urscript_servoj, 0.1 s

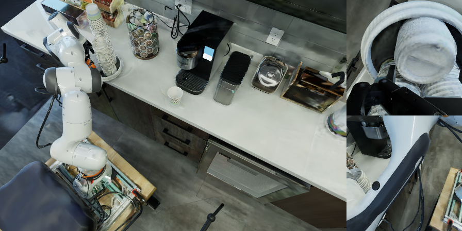R joints 26 34 37 -87 -40 106 116, 456 510 100, 21 -22 -95, 70 71 -1, 88. Camera 36 -515 1198, 36 30 -89, 65 -76 1
servoj([0.4517, 0.5932, 0.6405, -1.5167, -0.6986, 1.8574, 2.0323])
rq_move(0)

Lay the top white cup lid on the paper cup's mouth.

servoj([0.4488, 0.6009, 0.6352, -1.5320, -0.7064, 1.8767, 2.0402])
